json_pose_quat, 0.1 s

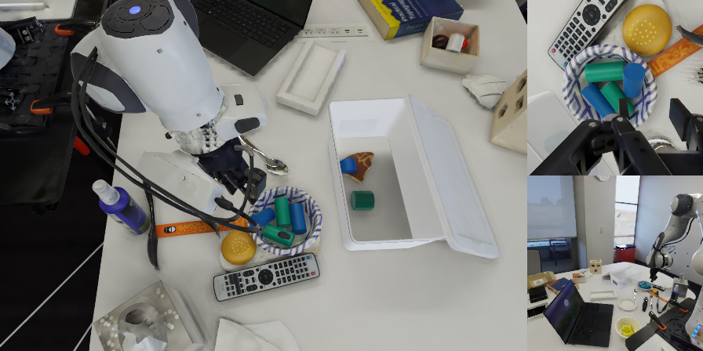R 516 -309 140, 24 -15 -96, -77 57 -28, 43. Camera 537 -553 689, 3 45 -89, 100 -6 0
{"arm": {"position": [0.516, -0.309, 0.140], "rotation": [0.071, -0.448, 0.883, -0.123], "gripper": 0.043}}

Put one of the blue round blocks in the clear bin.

{"arm": {"position": [0.521, -0.326, 0.122], "rotation": [0.078, -0.480, 0.862, -0.141]}}
